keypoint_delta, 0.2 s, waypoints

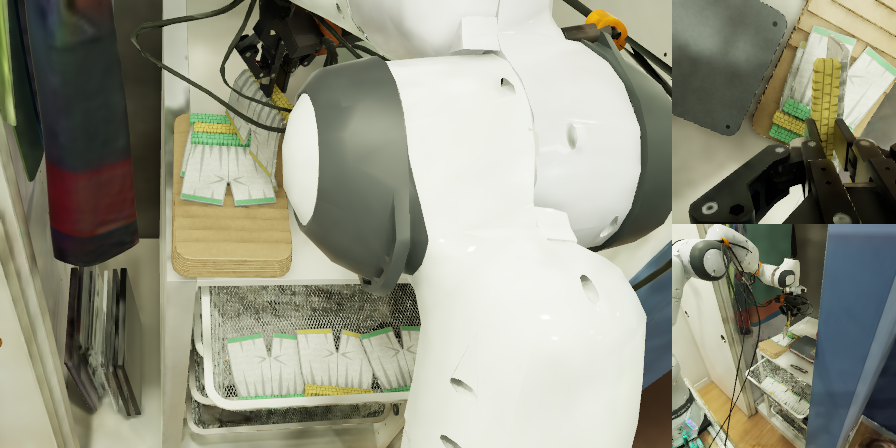R 62 699 701, -2 100 -3, -84 -3 -53, 17. Camera 885, 17 81 57, 98 -20 0

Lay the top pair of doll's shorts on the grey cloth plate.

R512490525494499487516501524
